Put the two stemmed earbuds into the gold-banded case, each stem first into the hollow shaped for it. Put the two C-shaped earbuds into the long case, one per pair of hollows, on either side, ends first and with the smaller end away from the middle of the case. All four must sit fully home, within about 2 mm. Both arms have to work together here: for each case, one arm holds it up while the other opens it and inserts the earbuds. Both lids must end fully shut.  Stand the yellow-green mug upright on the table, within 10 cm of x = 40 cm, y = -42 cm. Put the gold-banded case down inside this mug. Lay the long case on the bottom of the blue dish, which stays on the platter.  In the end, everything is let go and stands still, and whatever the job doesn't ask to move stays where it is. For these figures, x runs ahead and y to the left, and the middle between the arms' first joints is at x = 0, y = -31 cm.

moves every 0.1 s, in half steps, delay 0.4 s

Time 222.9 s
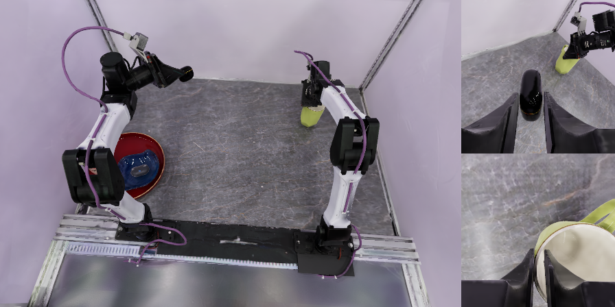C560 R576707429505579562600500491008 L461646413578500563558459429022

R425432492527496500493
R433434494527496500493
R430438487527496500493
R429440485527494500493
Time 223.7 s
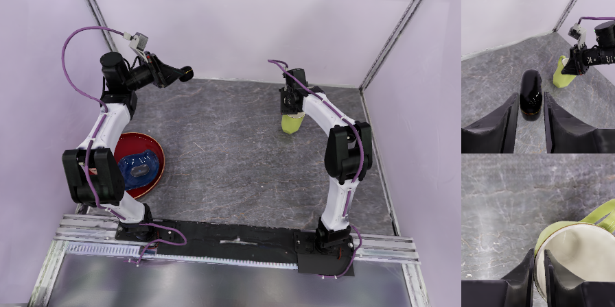C560 R554706418498579561600500503008 L461646413578500563558459429022

R435446475525496503493
R433448474526494505493
R442450478526496505493
R440452470524496505493
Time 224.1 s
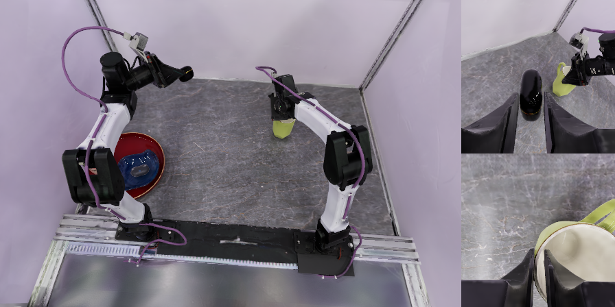C560 R543705411494579561600500510008 L461646413578500563558459429022

R438450469524496505493
R445452473524496505493
R446454469524496505493
R450458470524496507493
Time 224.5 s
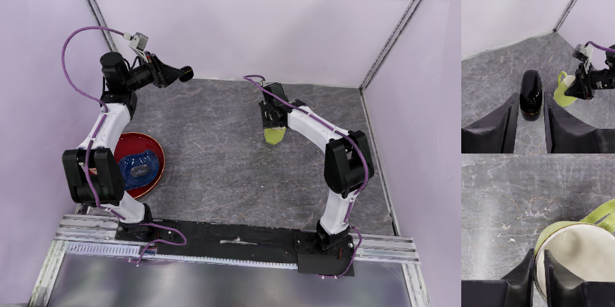C560 R534705402490578561599500517008 L461646413578500563558459429022

R457460473524498507493
R464460487522500507493
R471464498522502507493
R477470507522504507493
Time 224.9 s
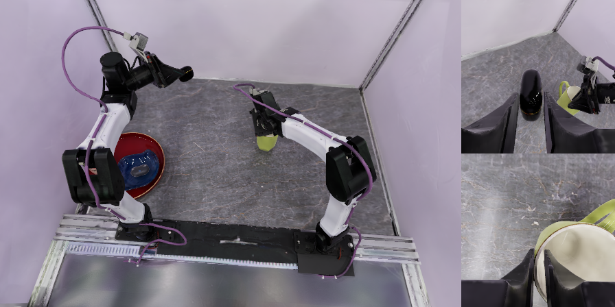C560 R527705395486578561597500522008 L461646413578500563558459429022

R479476507522504507493
R481472508522504505493
R482476510520504508493
R484482512518504506493
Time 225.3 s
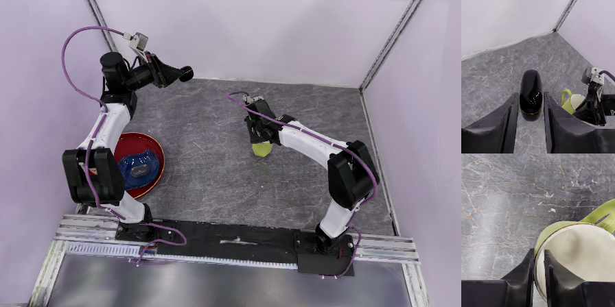C560 R522706388483578561596500527008 L461646413578500563558459429022

R484484512516504509493
R487490513514504507493
R486496511514504507493
R488498509511504506493
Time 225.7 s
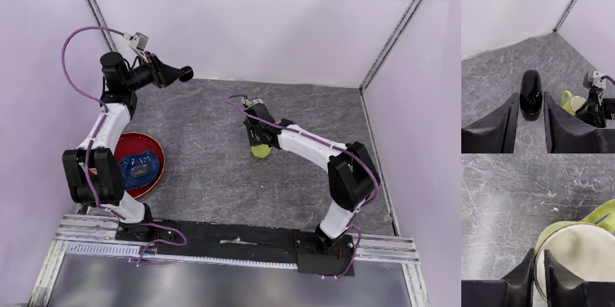C560 R521707387483576563596499527008 L461646413578500563558459429022

R490498508511504504493
R489498506509504504493
R489498506509504504493
R491498506509504504493
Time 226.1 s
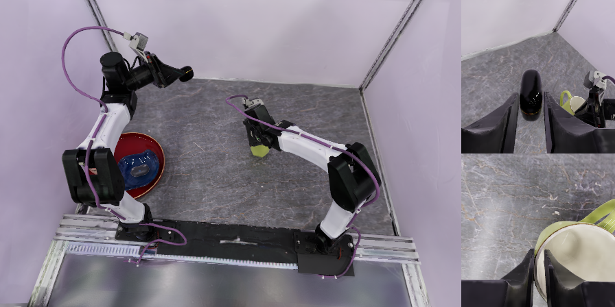C560 R520707387482574565596500527008 L461646413578500563558459429022

R491498506509502504493
R491498506507502503493
R493498506
R493500506
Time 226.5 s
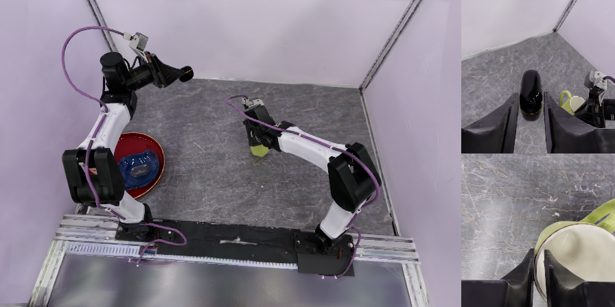C560 R520707387482574565596500527008 L461646413578500563558459429022

R493500506
R495500503
R497500503
hold
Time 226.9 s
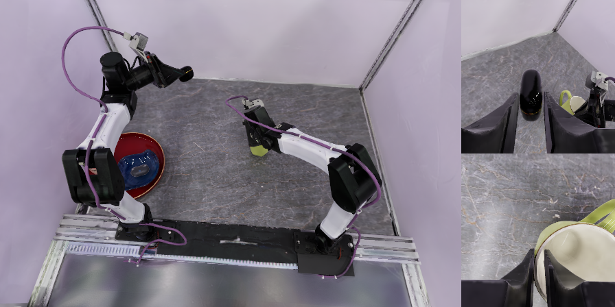C560 R520707388482572567597499526008 L461646413578500563558459429022

hold
hold
R498502502500500500523
R498502502500500500523
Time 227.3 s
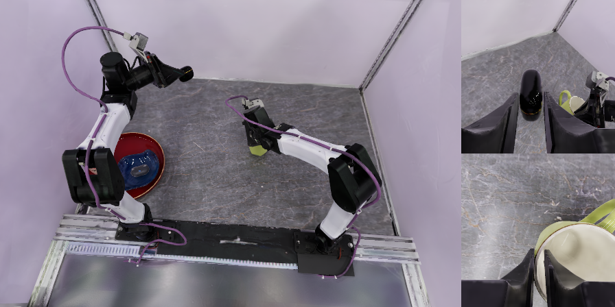C560 R519706388482571568597500525008 L461646413578500563558459429022

R500502502500500500521
R505508495
R507510492495500495500
R507510492493500495500
R507510492495500495500
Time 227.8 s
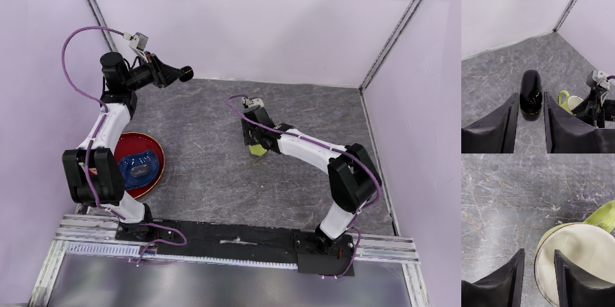C560 R518705389481569570597501525029 L461646413578500563558459429022

R507492492495500497500
R505470493
R503442495
R500418500
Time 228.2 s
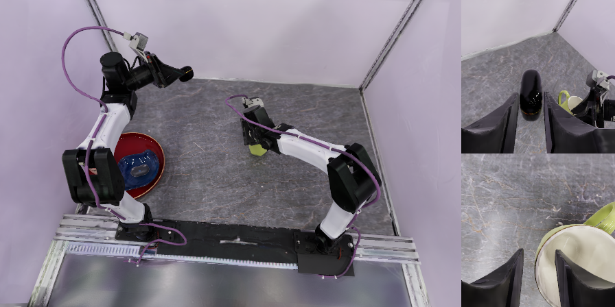C560 R518706389481569570597501525030 L461646413578500563558459429022

R504420489500500500500 L508506498490502500490
R509434476498500498500 L516512497482502500490
R512438461495502497500 L527524492468502503490
R508432453495502497500 L535540490456500506490
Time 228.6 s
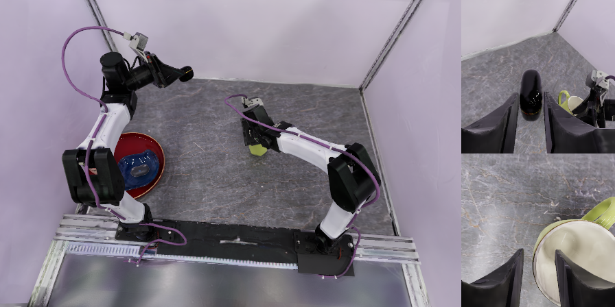C560 R519704389483571568597500525030 L461646413578500563558459429022

R515422464 L542544487453500508490
R523418474501506504500 L544544486452500513490
R538424486503510503500 L547542481454500516490
R543430491503512503500 L551538479457502520490
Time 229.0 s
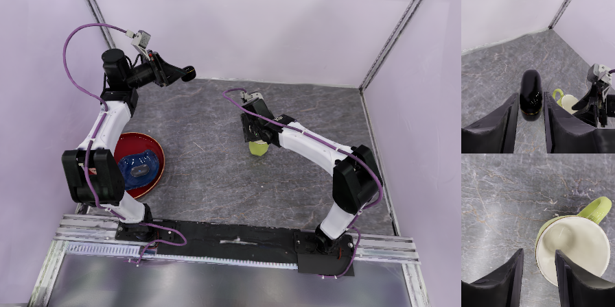C560 R519698386484573566597498526030 L464645411579504561556455430022

R555440498503514503500 L549538471459502526490
R568444503503518503500 L550540466461502529490
R580448511503520503500 L547540461464502532490
R583448513503520503500 L545542455465502536490
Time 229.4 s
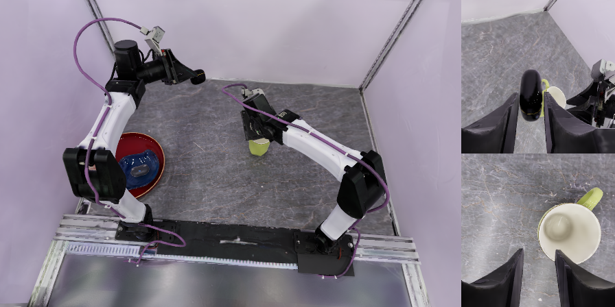C560 R519689383484574566597498526030 L472646409580517558557445438022

R583448514505520505500 L545542451470504539490
R585452514505520505500 L542542450473506543490
R587454516505520505500 L537546447477508546490
R589458515505520505500 L534546448480508547490
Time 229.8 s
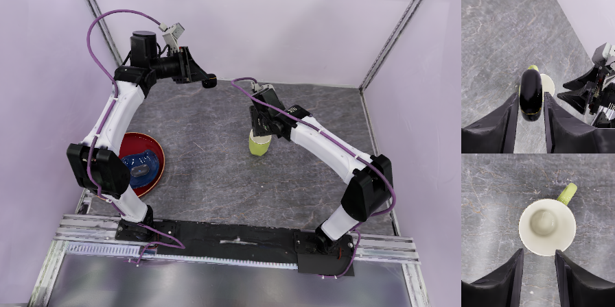C560 R526686384488574566598498520030 L481646406579531552560443443022

R591462515507520505500 L531550444482510549490
R589462513507520505500 L529550445486512550490
R588462511509518504500 L529554445488514550490
R590468511507518503500 L525556447491514551490
